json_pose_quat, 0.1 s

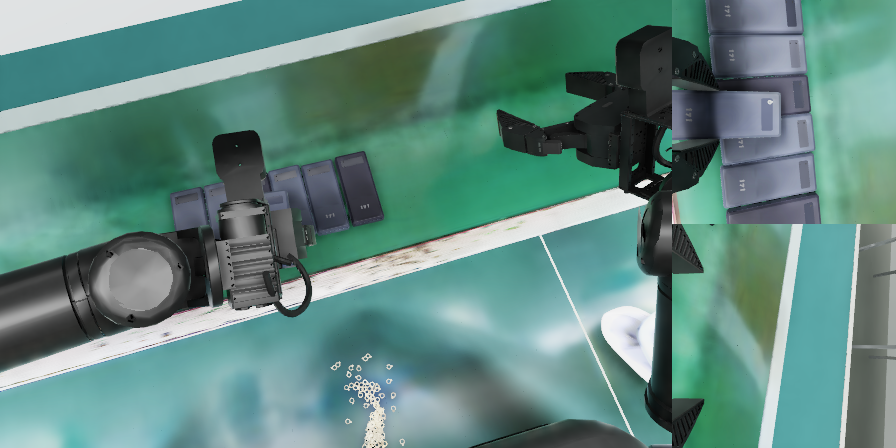R 479 -345 122, 77 21 -60, 25 -97 -2, 108. L 404 23 42, 31 -4 -95, -13 -99 0, 47. Camera 150 12 743, 34 -10 -93, -28 -96 0
{"right": {"position": [0.479, -0.345, 0.122], "rotation": [0.063, -0.888, -0.108, -0.442], "gripper": 0.108}, "left": {"position": [0.404, 0.023, 0.042], "rotation": [0.011, 0.986, -0.063, 0.156], "gripper": 0.047}}

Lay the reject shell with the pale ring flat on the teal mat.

{"left": {"position": [0.377, 0.038, 0.042], "rotation": [0.012, 0.985, -0.072, 0.156], "gripper": 0.030}}
